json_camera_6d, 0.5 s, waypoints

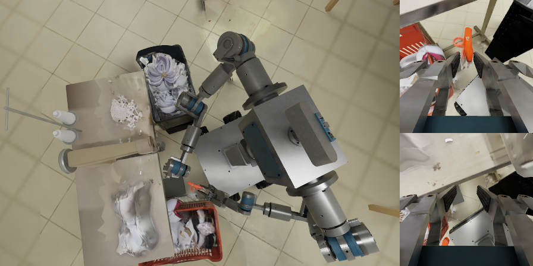R -208 219 1322, -40 11 91, 17 -97 19, 46. L 8 350 1344, -61 -12 78, 35 -93 14, 30. Base. Camera 1394, 0 -16 -99
{"right": {"position": [-0.208, 0.219, 1.322], "rotation": [-0.898, -0.233, -0.372, 0.171, -0.966, 0.194], "gripper": 0.046}, "left": {"position": [0.008, 0.350, 1.344], "rotation": [-0.707, -0.357, -0.611, 0.351, -0.926, 0.136], "gripper": 0.030}, "base": [0.000, 0.000, 0.000]}

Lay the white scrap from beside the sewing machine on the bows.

{"right": {"position": [-0.232, 0.228, 1.320], "rotation": [-0.873, -0.166, -0.458, 0.089, -0.979, 0.185], "gripper": 0.048}, "left": {"position": [0.007, 0.373, 1.348], "rotation": [-0.729, -0.323, -0.604, 0.308, -0.942, 0.132], "gripper": 0.000}, "base": [-0.001, 0.001, 0.000]}
